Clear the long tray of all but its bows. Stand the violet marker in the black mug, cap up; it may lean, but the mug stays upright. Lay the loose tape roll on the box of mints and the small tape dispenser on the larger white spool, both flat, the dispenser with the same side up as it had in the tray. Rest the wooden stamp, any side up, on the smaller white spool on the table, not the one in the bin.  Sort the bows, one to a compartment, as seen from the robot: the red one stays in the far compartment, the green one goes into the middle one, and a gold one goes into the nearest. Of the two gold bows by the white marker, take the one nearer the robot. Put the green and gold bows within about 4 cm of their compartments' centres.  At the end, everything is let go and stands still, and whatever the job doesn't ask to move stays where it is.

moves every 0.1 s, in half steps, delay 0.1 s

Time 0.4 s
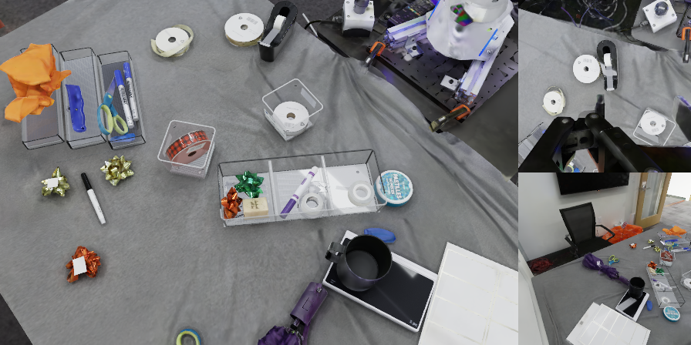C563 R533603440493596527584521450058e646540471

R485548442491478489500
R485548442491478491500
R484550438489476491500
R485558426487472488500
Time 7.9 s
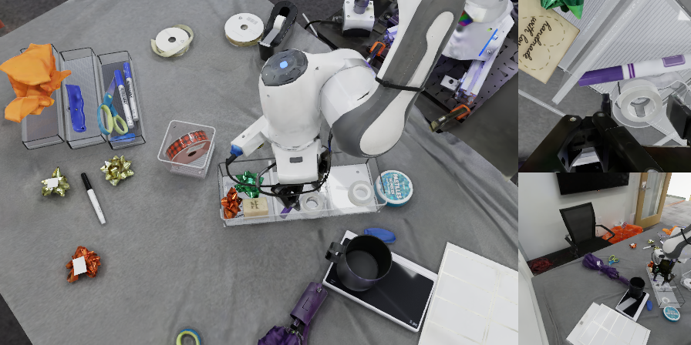C563 R524705346517597484573499568058e578557403

R504512499
R502514498
R502512498
R502512498
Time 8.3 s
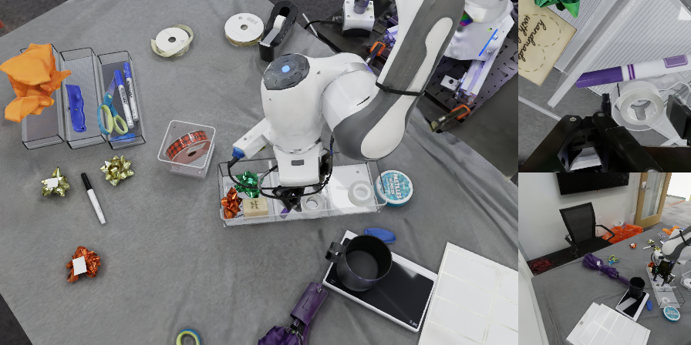C563 R525707345517597484573498568058e578558402

R502510498
R502510498
R502510498
R502510500
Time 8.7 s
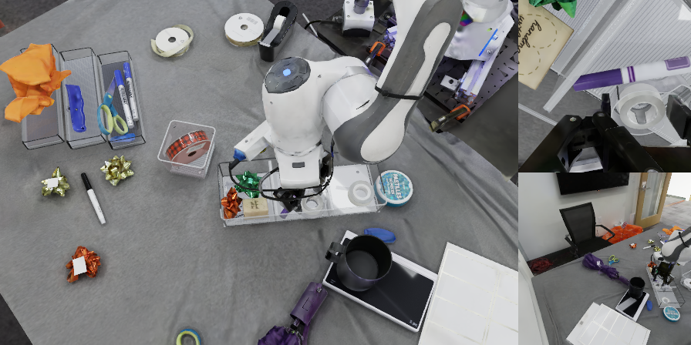C563 R526709345517597485573498568058e577559402

R502510500
R502510500
R502506500
hold
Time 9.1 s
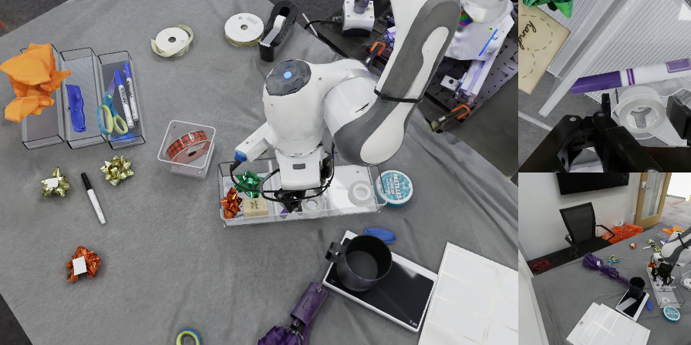C563 R526710345517597485573498568058e577559401

hold
hold
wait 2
R500500500500502500460
R500500500500502500460
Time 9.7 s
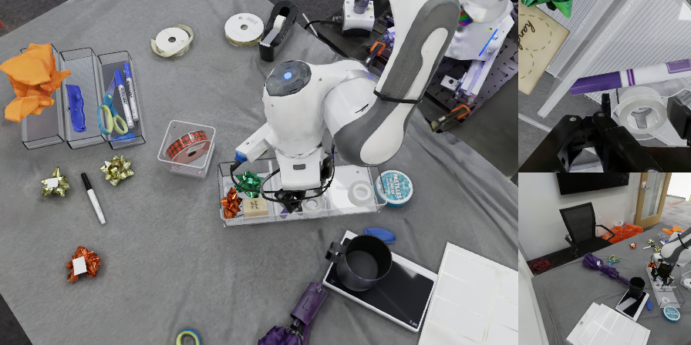C563 R526710345517597484573499568055e577560401

R500500500500502500460
R502500500500500500460
R502500500500500500460
R502500500500500500460
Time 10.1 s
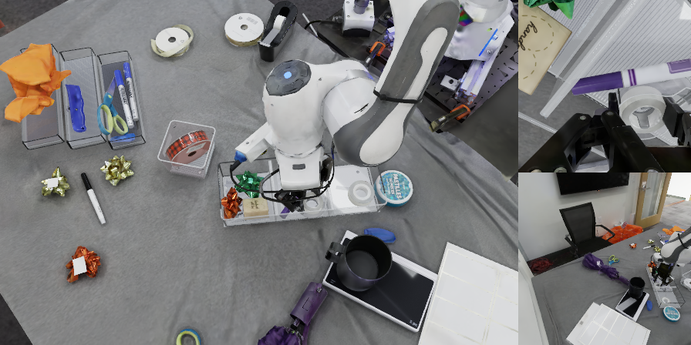C563 R526710345516597484573499568045e577559402

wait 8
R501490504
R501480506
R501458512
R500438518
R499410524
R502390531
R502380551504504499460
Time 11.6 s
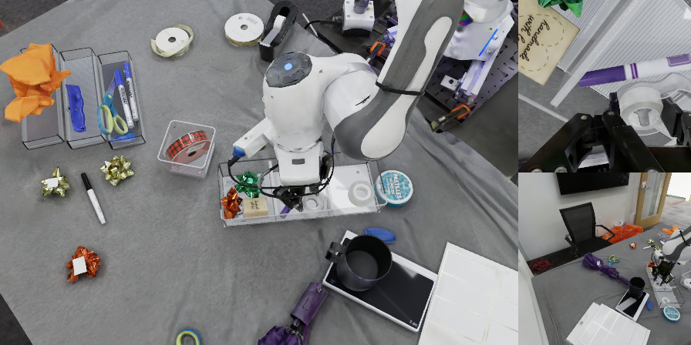C563 R524705345515597482574501568041e578556404

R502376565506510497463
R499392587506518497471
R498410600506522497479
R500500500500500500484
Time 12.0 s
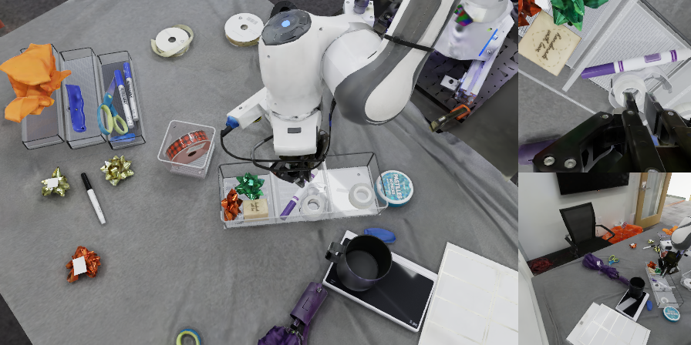C563 R521690353513597481578502563007e583548411

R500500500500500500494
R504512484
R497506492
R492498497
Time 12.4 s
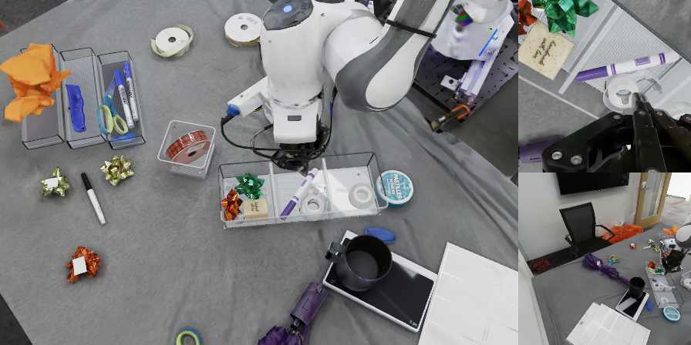C563 R522690353513597481577502563000e584547414

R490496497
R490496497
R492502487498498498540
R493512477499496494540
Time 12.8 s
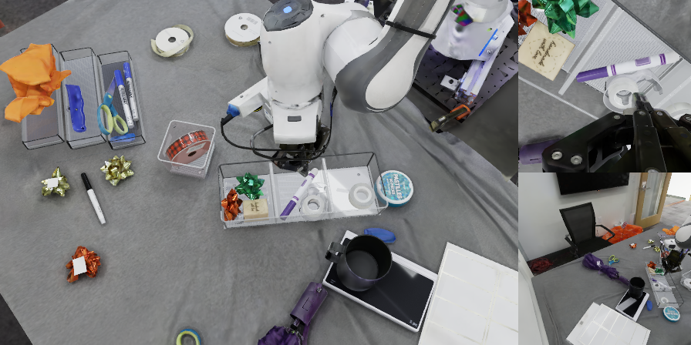C563 R522690353513597481577502563001e584547413

R496520469497494492540
R500528466498492488540
R504532466498492486536
R506534468498492486528
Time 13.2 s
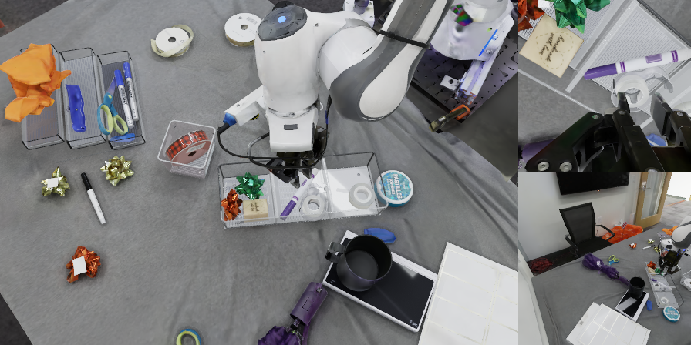C563 R521692349515597480576502564033e582549411

R507540473497494490519
R509542477497494492510
R508532485499496494500
R507530489
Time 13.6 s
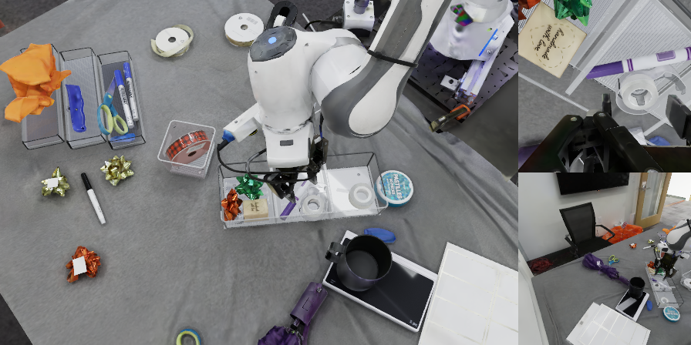C563 R522699346519596480575499566057e578554408

R505524491
R503520490
R501520492
R501520492
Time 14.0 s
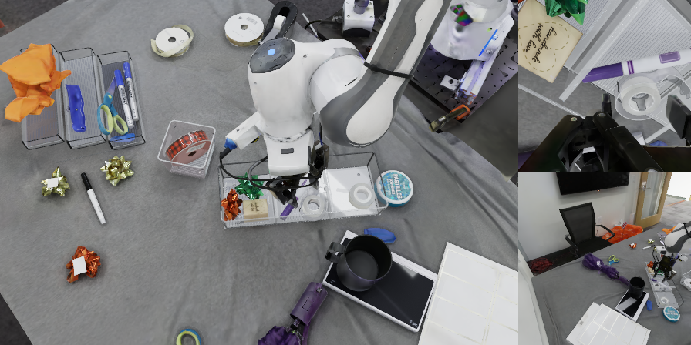C563 R523702345520596480575498566057e577556406

R501518492
R503518494
R503518494
R503514494
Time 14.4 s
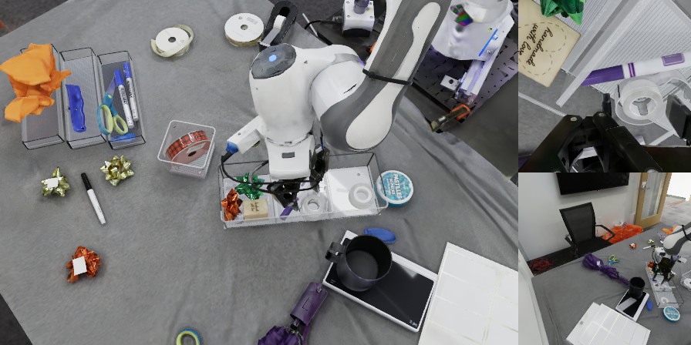C563 R524704345520596480575498566057e576557405

R500510496
R499506496
R499502496
R499500496
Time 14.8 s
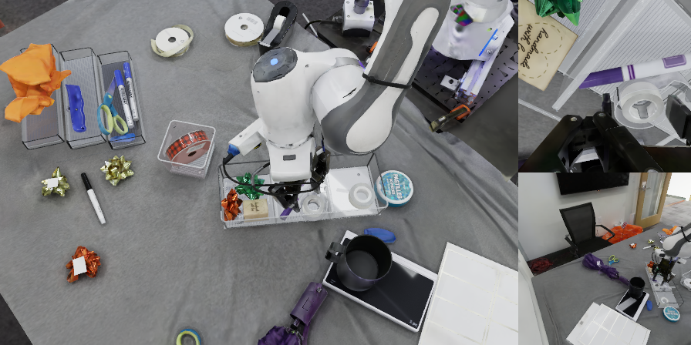C563 R524705345520596480575498566057e576558405

R499500496
hold
hold
hold
hold
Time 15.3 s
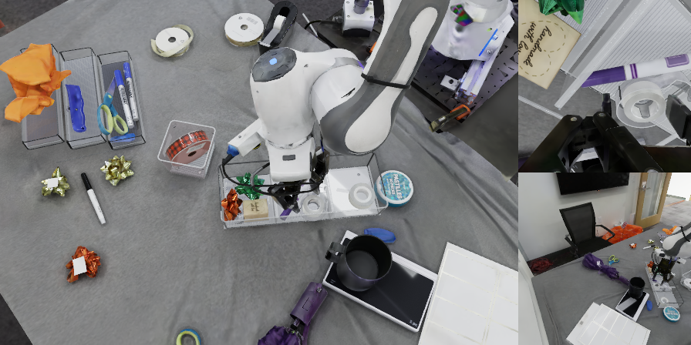C563 R524705344520596479574499567057e575558405

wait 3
R504504500
R506506501
R510510501
R512512501500498498500
R510514503
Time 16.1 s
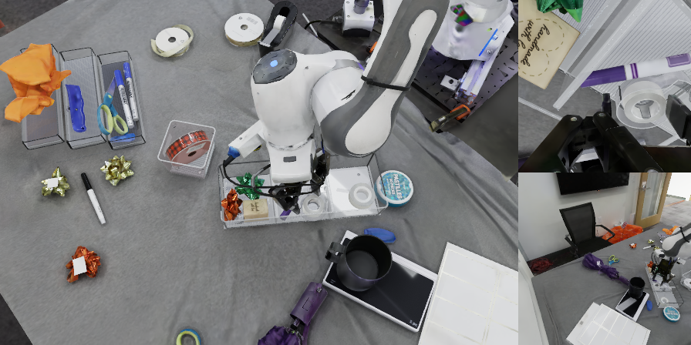C563 R525706344521596479574498567057e575558405

R508512503
R506512503
R504512500
R504512499
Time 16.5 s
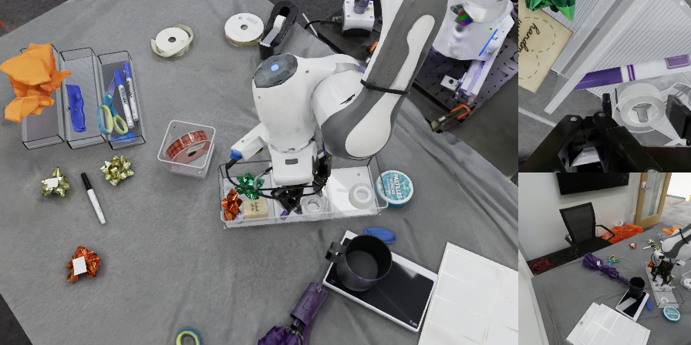C563 R526708344521596480574498567057e575559404

R504512499
R502512496
R502510496
R502508496
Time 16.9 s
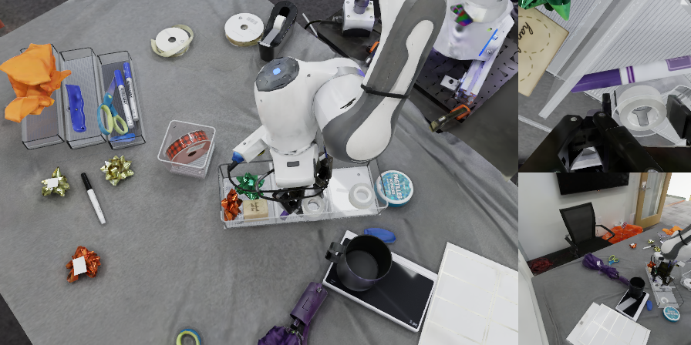C563 R527710344521596480574498567057e574560403

R504508497
R502506496
R502502498
hold
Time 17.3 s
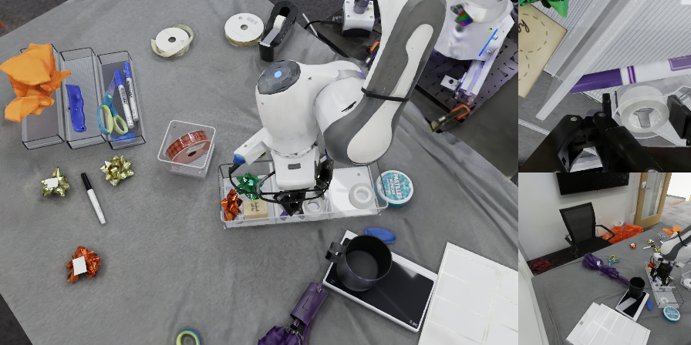C563 R527711343521596480574498567057e574561403

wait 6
R502502498
R502502498
R504502499
R504502500500500500460
R506502503500500500460
R508502503500500500460
R509502505500500498460
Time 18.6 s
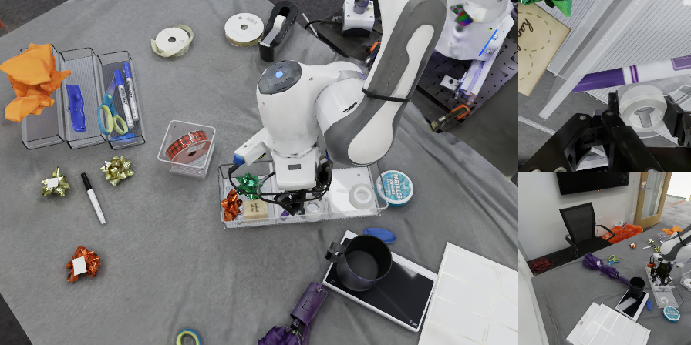C563 R527711343521596479574499567045e574561403

R509502505500500498460
R509502505500500498460
R509502505
R509502505
R509502505
R509502505
R509502505
R509502505
R507494507
R507486507
R507476509
R505464511
R502444516
R500424520
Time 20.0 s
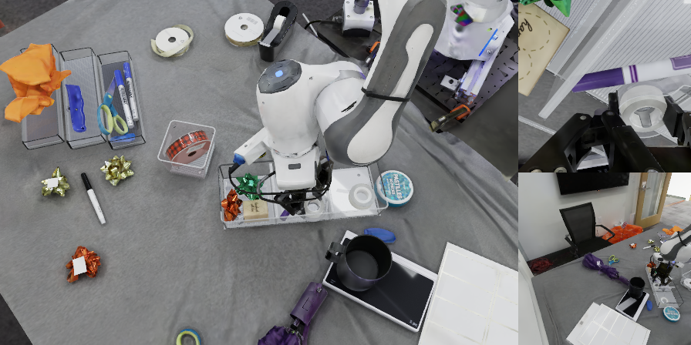C563 R527710342521595479574499567045e574560404

R499400528
R497384538
R492376565506508499490
R487372587508516499490
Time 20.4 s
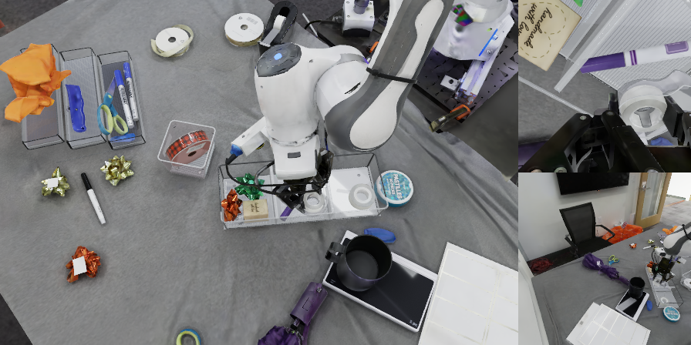C563 R525699343520595476574501567045e578554408

R487390605508522499490
R488408613508524497490
R490424616508526497490
R497444592508520497490
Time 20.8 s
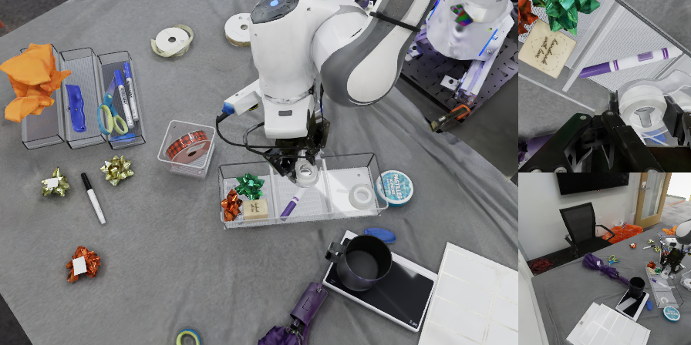C563 R520687356516596475581501559045e583546416

R497454592508518497490
R494460594506518497490
R489462603506518497490
R491464588506516497490
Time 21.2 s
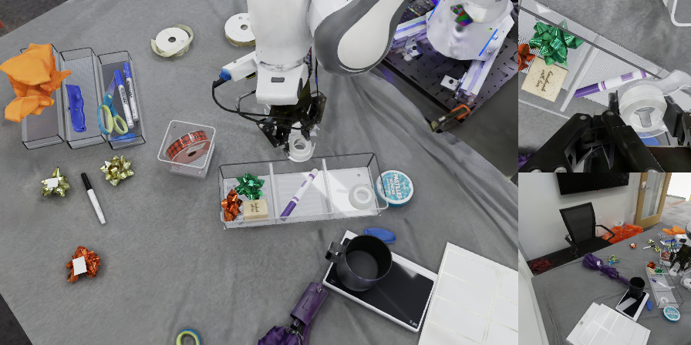C563 R518685366514596475585501553045e585543422

R489466589504514497490
R489470591504514497490
R487472601504516497490
R491474586504512497490
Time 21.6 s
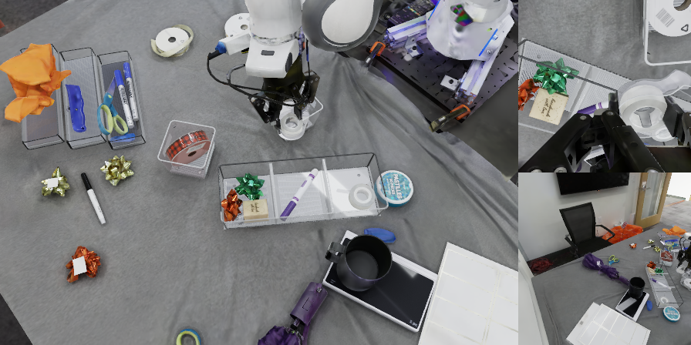C563 R514683379512596475590500544045e586541426

R491474588502512496490
R489474589502512498490
R486476599502514498490
R492476584502510498490
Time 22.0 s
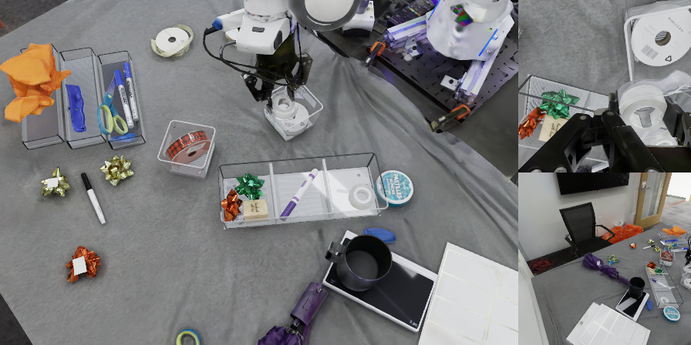C563 R510683391510596475593500537045e586540430

R489476585502512498490
R489476587500512498490
R486476597500514498490
R490476581500512498490
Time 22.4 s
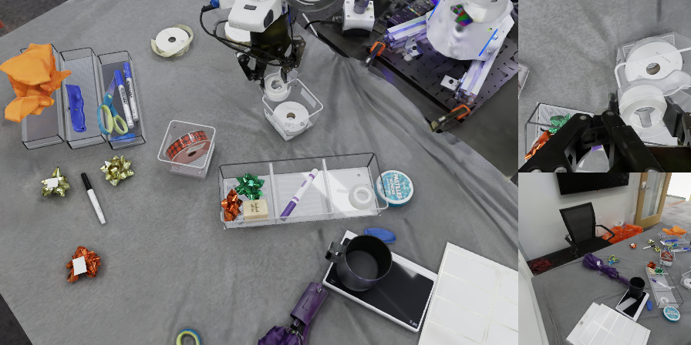C563 R507683402508597475596500530045e586539433

R490474581500512498490
R490474581498514498490
R487476591499514496490
R491476575499512496490
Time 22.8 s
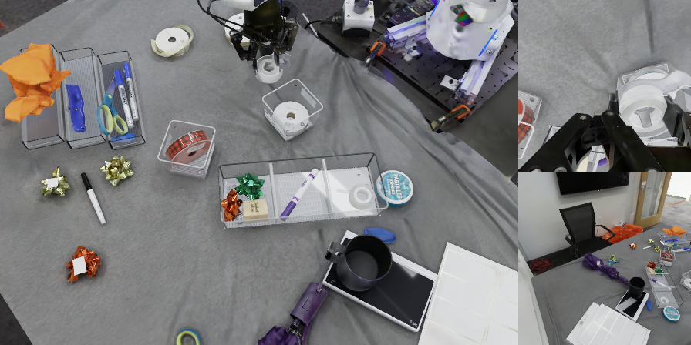C563 R503683414505597475598500522045e585539436

R490476577499512496490
R486476579496514498490
R481476588496514498490
R483476572496512498490
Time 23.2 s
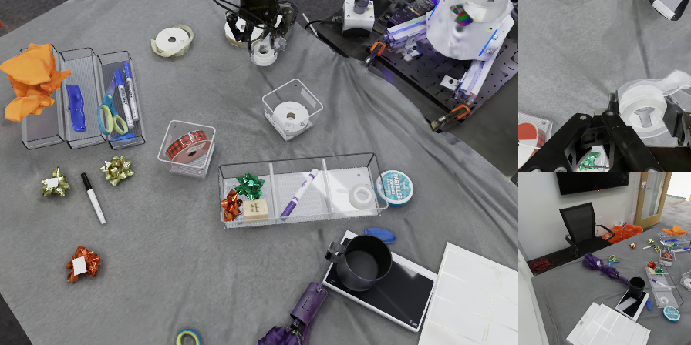C563 R501683426503597475599500514045e584539438

R481480574496514498490
R477484574495514495490
R474488583495516495490
R475490569495512495490
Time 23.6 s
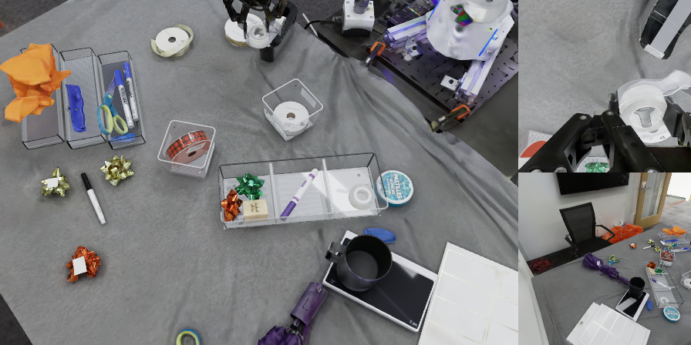C563 R499682436501597474600501508045e584539441

R473500573497514496490
R471508575497516496490
R468516583495518495490
R473512569495514495490
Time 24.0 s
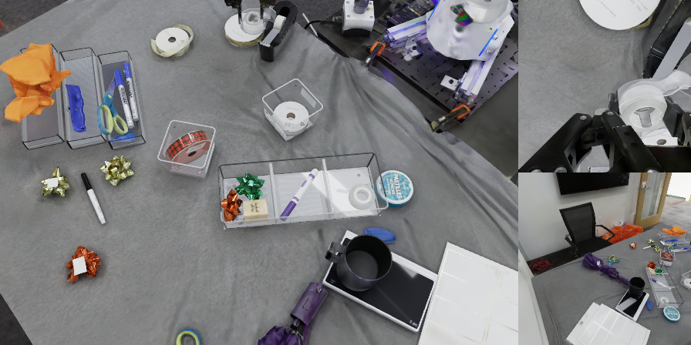C563 R496683447499596474600501500045e581541443

R473520569494514497490
R472522565496512498490
R472524561496512498490
R475522557496512498490
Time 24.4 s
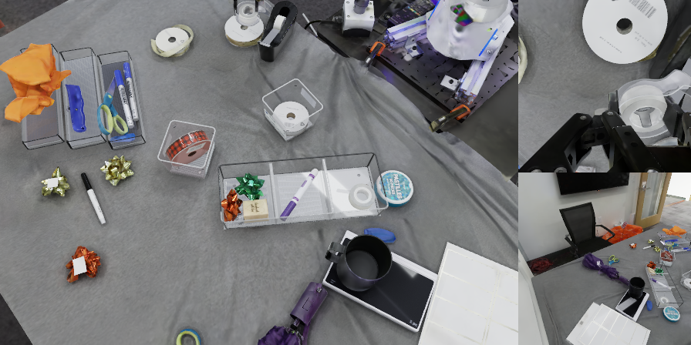C563 R493688458497596473600500491045e574544445

R478514546496510498490
R479510536496508498490
R482506528496506498490
R483504524494504497490
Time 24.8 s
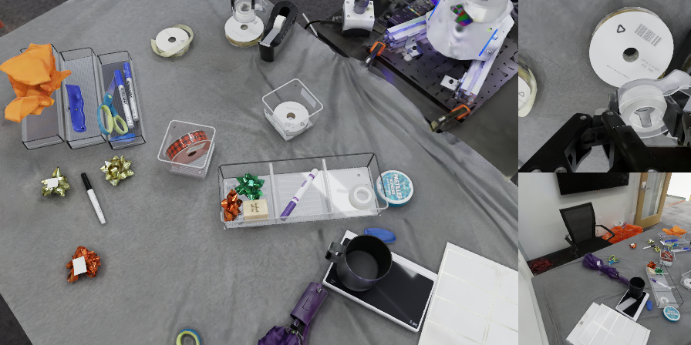C563 R491692464496596473599500486045e570547446

R485504522494504497490
R485502520494504497490
R485502520496504498490
R486500518
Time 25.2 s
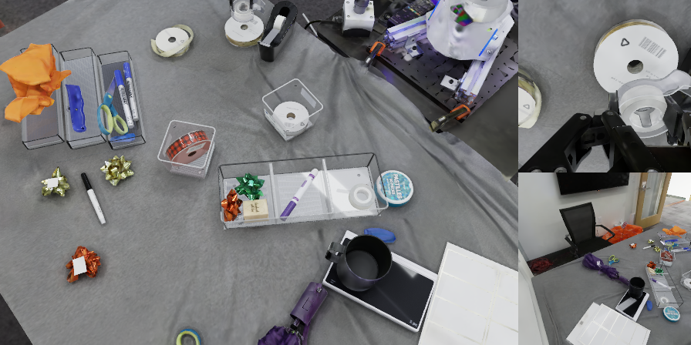C563 R490694467496596472599499484045e568549446

R488498515
R489494509
R491490507
R492488503
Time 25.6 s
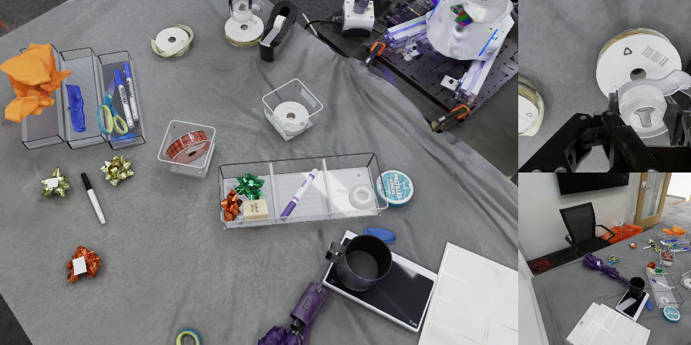C563 R489695468496596473599499483045e566550446

R492486503
R492486503
R494488503
R495492505
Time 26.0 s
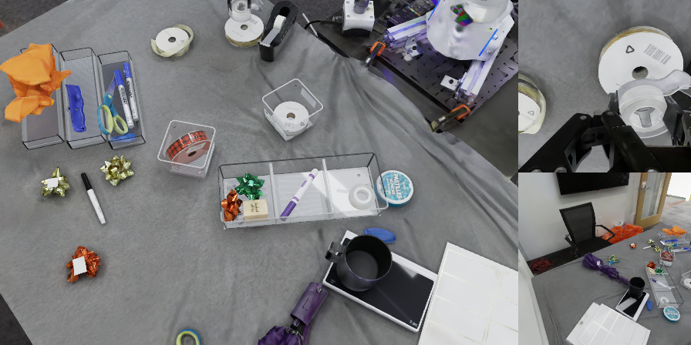C563 R489695468496596472599499483045e566550447

R500496504
hold
hold
hold
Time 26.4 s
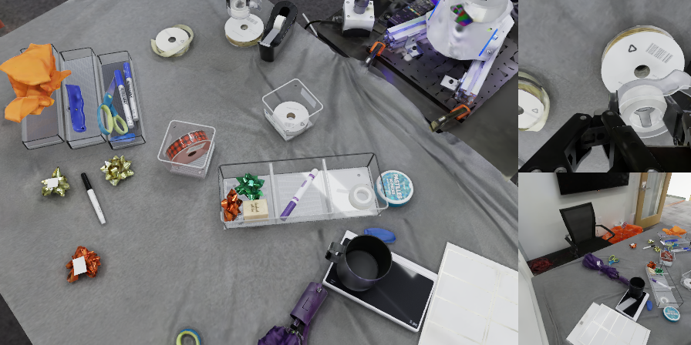C563 R488694468496595470599499483045e566550447

hold
R500520500
R500536498500502500490
R498536498
R494540497
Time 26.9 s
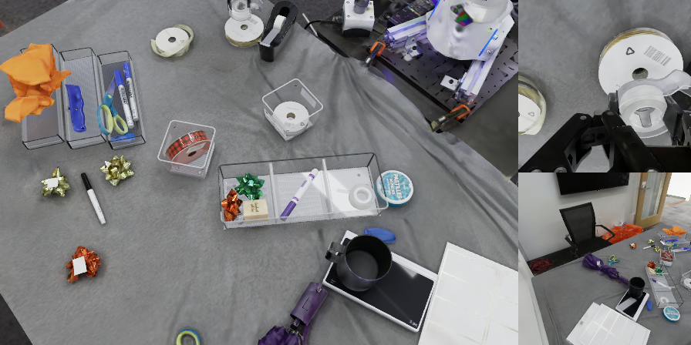C563 R489696468497595470599497483045e565552447

R490538499
R488536499
R488526501
R488524502503502504490
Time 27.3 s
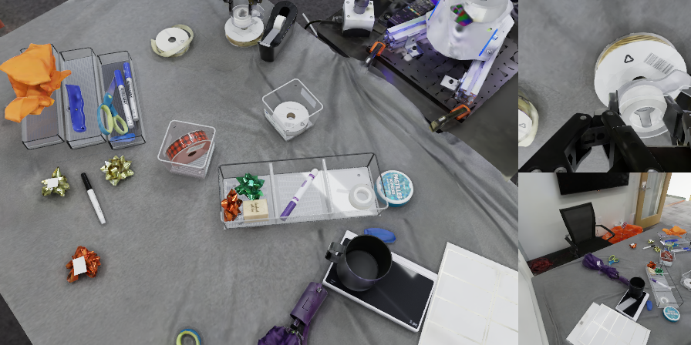C563 R490701468498595469599496483045e562554446

R488520502503502506490
R490518503503502506490
R492520503503502506490
R492522503503502504490
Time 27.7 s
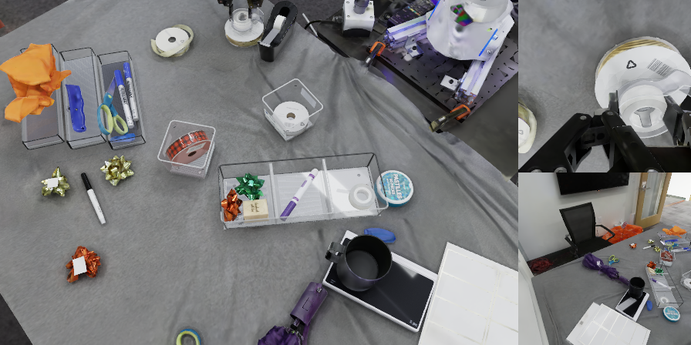C563 R489703468498595470599497484045e561556447

R492520503
R492516501
R490512501501504504490
R490506503501504506490
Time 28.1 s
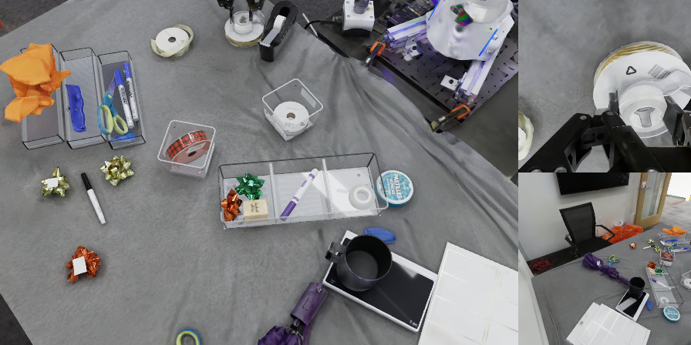C563 R490706467499595470599496484045e560557447

R490504503501504506490
R490504503503502504490
R490504503503502504490
R492502501501502504514
